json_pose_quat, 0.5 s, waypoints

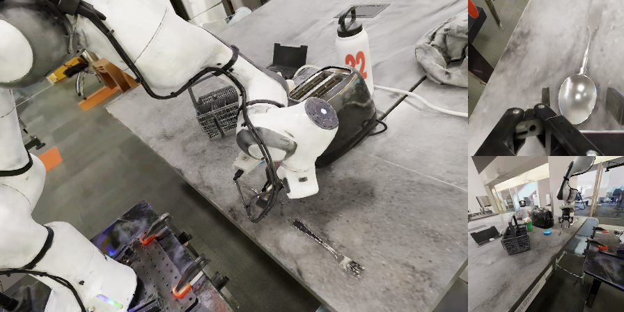R 441 -87 19, -21 57 -79, 94 34 -1, 62. Camera 195 -615 610, 30 75 -59, 73 -58 -36
{"arm": {"position": [0.441, -0.087, 0.019], "rotation": [0.265, -0.545, -0.775, -0.182], "gripper": 0.062}}

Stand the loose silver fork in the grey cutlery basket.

{"arm": {"position": [0.436, -0.142, 0.078], "rotation": [0.258, -0.584, -0.743, -0.203]}}
